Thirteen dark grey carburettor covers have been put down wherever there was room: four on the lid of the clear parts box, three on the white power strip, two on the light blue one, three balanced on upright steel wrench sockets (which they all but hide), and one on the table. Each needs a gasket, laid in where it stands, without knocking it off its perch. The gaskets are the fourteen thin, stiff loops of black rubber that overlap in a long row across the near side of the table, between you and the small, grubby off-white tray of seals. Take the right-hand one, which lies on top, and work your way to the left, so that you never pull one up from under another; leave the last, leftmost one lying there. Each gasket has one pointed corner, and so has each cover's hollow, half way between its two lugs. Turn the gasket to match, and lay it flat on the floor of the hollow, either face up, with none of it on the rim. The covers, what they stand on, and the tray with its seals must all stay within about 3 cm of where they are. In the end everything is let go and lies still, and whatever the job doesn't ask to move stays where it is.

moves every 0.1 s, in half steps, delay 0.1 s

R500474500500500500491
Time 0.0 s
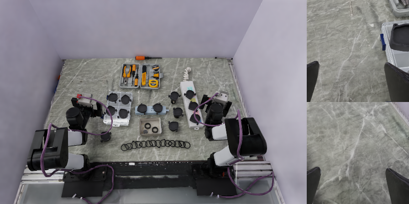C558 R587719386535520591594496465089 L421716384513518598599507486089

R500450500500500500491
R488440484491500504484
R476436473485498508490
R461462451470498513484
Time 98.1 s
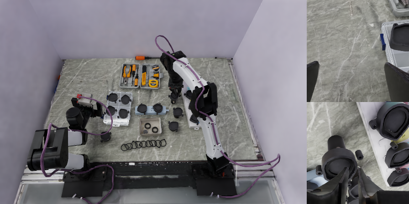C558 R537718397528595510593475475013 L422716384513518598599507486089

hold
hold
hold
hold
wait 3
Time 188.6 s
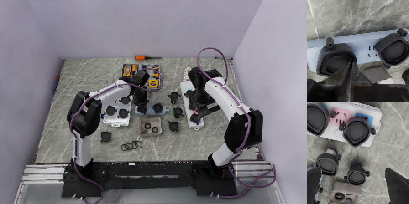C558 R556705364525597507533499406088 L491724382526592528596474499003

L502500496
L502500496
hold
hold
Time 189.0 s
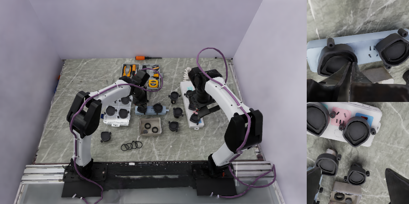C558 R556705364525597507533499406088 L491724382525592529597474499003

hold
hold
hold
hold
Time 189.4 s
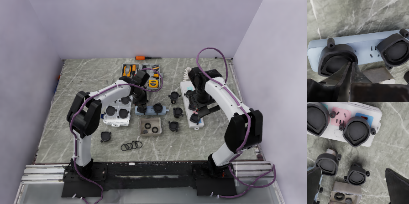C558 R556705364525597507533499406088 L491724382524593528597475499003

hold
L504498502
L504498502
L503498504
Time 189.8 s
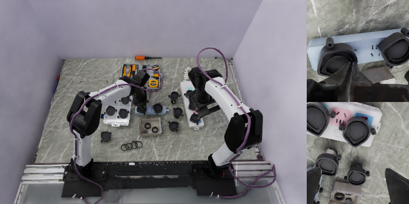C558 R556705364525597507533499406088 L491724382524593528597476499003

L503498504
L500498504501496498498
L494500506499492497498
L493500505499492497498
L494500503499494497498
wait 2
L497500501499494497514
L497500501499494497510
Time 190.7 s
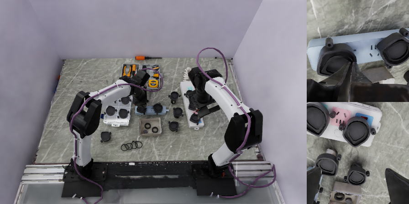C558 R556705364525597507533499406088 L491724382524593528597475499004

L497502501499496497509
hold
hold
hold
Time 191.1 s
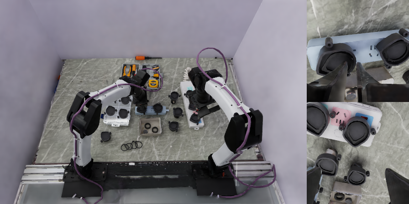C558 R556705364525597507533499406088 L491724382524593528597475500013

hold
L496502500
hold
hold
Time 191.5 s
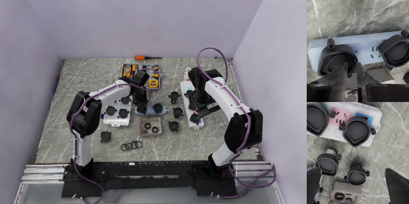C558 R556705364525597507533499406088 L490724382524593528597475501013

L500496500
L501496498
L501496498
L501496498
L502494501
L502494501
L502494501
L502496501
L502494501
L502496501
L502496501
hold
hold
hold
L500498500
L500500500
L501500498
L500502500
hold
hold
hold
L499502502
L496504503
L495504504
L495502504
L495504504
L496502503
L498504504
L499504502
L499502502
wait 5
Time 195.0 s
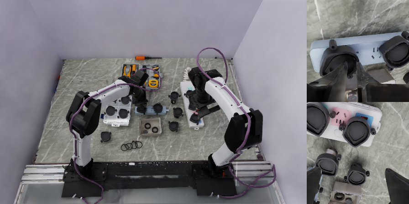C558 R556705364525597507533499406088 L490724383524593529597474501013

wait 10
L498494499
L498486499
L501484498500510504500
L501480498498522508500
L504476497500534513500
L506478497498544517500
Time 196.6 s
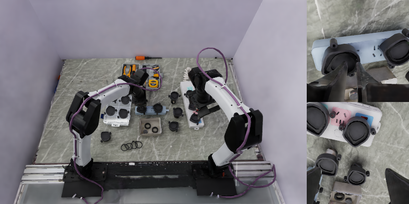C558 R556705364525597507533499406088 L490721383525592529597476495013

L504494489495550522507
L501508478493554526507
L497518471492556527510
L502518467495558527505
